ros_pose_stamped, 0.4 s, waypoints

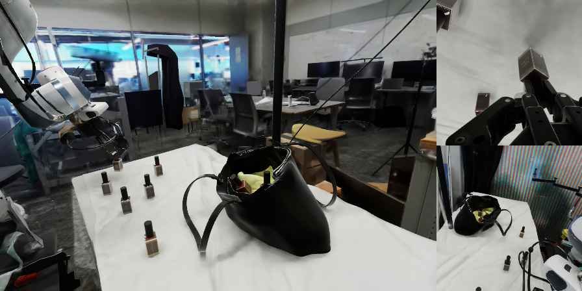R 413 421 97, 40 2 -91, -4 100 1, 17. Camera 322 -469 389, 50 80 -32, 84 -55 -5
pose: {position: {x: 0.4133, y: 0.4211, z: 0.0967}, orientation: {x: -0.018, y: 0.978, z: 0.008, w: 0.207}}
gripper: {position: 0.0167}

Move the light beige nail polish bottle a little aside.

pose: {position: {x: 0.4051, y: 0.4057, z: 0.0788}, orientation: {x: -0.001, y: 0.978, z: 0.001, w: 0.208}}
gripper: {position: 0.0001}
